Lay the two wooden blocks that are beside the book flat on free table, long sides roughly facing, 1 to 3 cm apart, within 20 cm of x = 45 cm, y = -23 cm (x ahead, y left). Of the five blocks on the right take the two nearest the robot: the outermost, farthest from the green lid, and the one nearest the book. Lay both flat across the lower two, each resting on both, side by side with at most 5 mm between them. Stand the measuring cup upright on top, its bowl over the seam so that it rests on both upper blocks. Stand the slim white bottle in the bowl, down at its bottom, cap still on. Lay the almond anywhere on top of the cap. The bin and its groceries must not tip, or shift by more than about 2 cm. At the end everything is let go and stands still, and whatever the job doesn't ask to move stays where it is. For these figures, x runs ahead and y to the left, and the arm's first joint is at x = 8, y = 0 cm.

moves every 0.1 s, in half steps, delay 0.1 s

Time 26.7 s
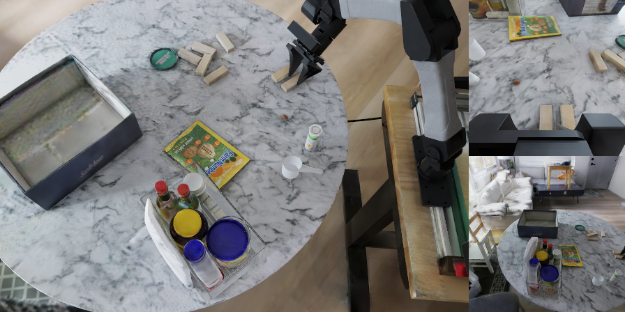C562 R541720426439568459442497582035

R446430511499506516500
R434452510492508517500
R422480502486508513500
R418494502483508512500
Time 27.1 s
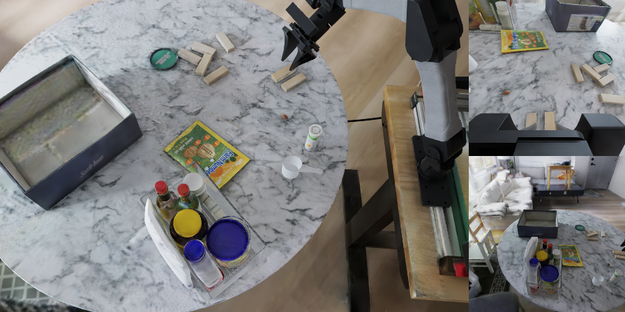C562 R534710431431563464446490584035

R414500499479508512521
R412500505479510512521
R417496505481508511510
R417496500479508512500
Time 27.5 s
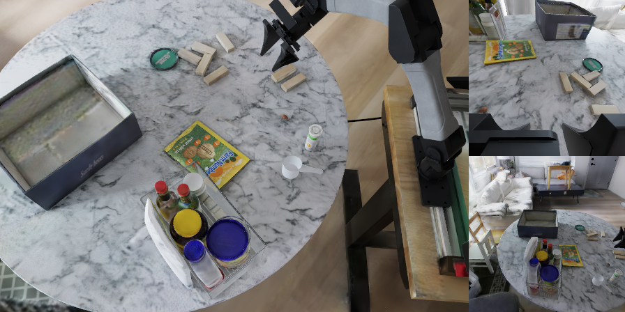C562 R521712435426556463451491587058

R415496501481508511500
R421496501480508509500
R446496492483506506500
R454496490485504505500
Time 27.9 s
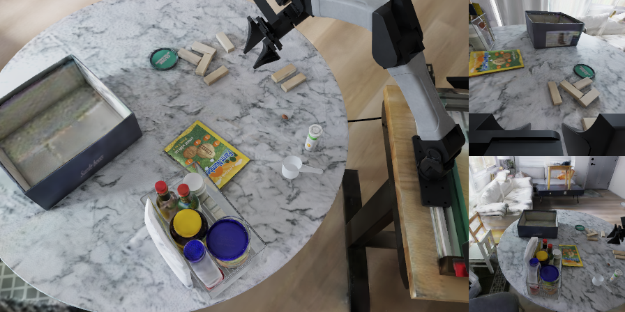C562 R509713438421549463455494589057

R455494494486504504500
R454494497489502505500
R459496492489502505500
R463496491491500504500
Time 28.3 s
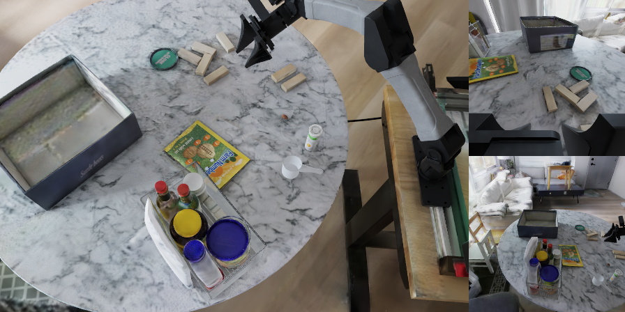C562 R503714439419545463457497590057

R467494491493500503500
R469494490493500503500
R471494489493500503500
R469494490494500505500
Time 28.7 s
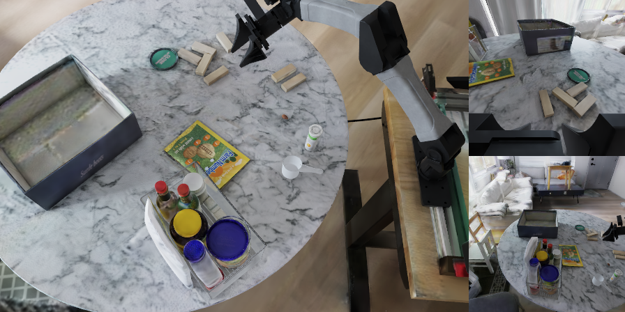C562 R500714440418543463459498591057

R473494488495500504500
R478494486
R484494485
R485496487
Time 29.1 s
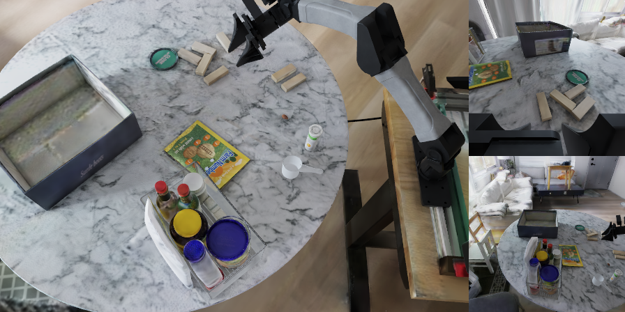C562 R498714440417542464460499592057

R485496487
R485496487
R488496488
R492496493
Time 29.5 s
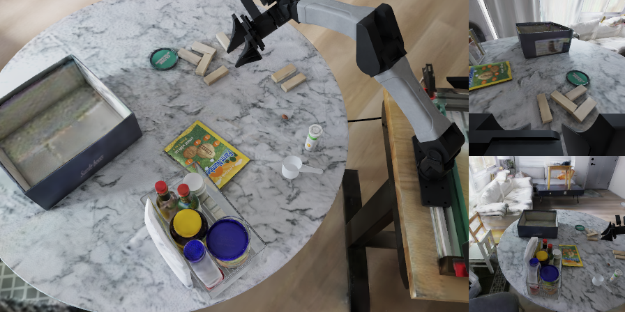C562 R497714439417541463459500591057

R497496499
hold
hold
hold
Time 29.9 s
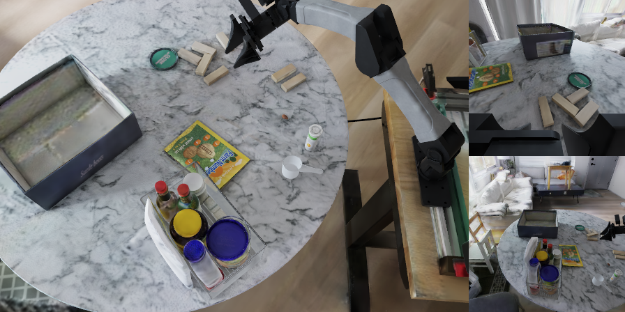C562 R496714439417541462459500591057

hold
R497506499
R491510495
R480524489
R472536482
R477536479496500495500
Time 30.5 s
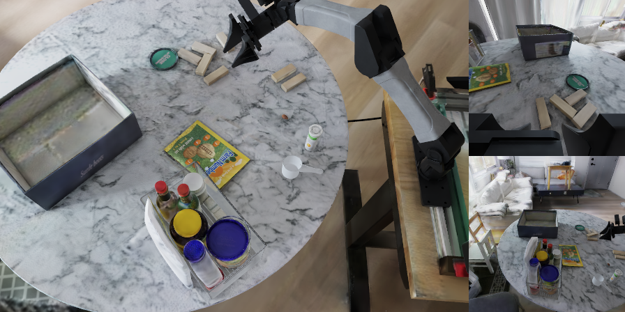C562 R495714439416539463459497591057

R478532481498500495500
R481520491
R481514498
R484514499
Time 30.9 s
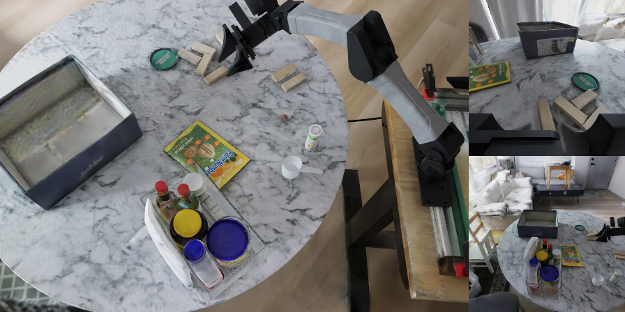C562 R490719436417539461457500590057

R486516498
R487518495
R487518495
R487518495
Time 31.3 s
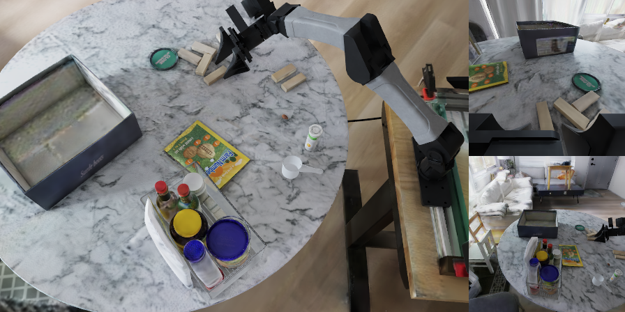C562 R488721435417539461457499590057

R490516498
R494512501
R497506503
hold
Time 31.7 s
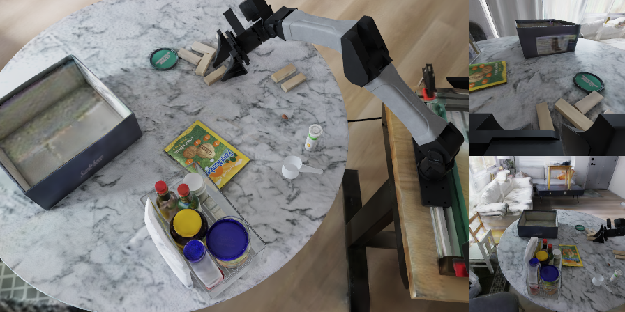C562 R487723434417539461457500590057

hold
hold
hold
hold
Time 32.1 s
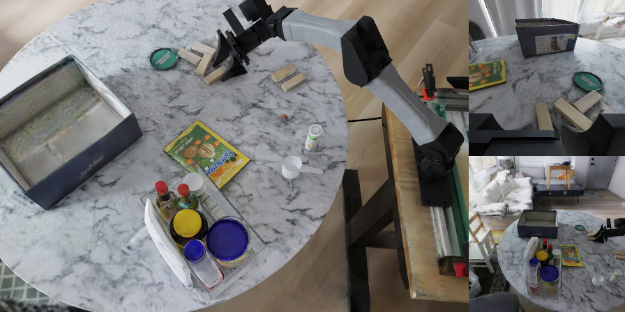C562 R487723434417540462458500591057

hold
hold
hold
hold
